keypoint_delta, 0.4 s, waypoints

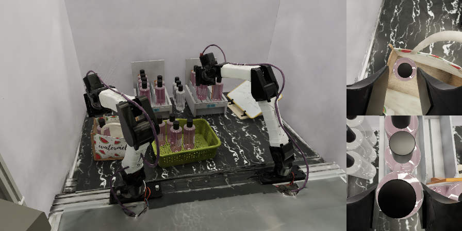R 167 583 1250, -11 49 86, 99 -1 13, 52. L -333 576 921, -34 58 74, 91 -1 43, 42. Camera 776, 0 54 84, 100 0 0

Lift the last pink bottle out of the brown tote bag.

R499524490537501504455501495 L500500500496500498504500502
